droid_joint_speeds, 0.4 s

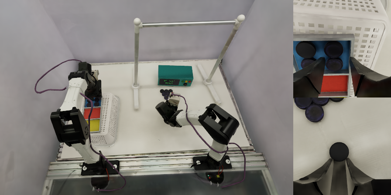R joints 45 105 47 5 47 45, 340 -117 19, 80 -24 -55, -28 -96 0, 22. L joints 5 103 90 -60 0 0, 371 337 145, 30 2 -95, 8 -100 1, 38. Camera -112 48 926, 52 -1 -86, -4 -100 -1

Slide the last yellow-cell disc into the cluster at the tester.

[-0.25, 0.21, 0.19, 0.26, -0.14, -0.30, 0.76, -0.01, -0.01, -0.05, 0.05, -0.01, 0.00, 0.55]
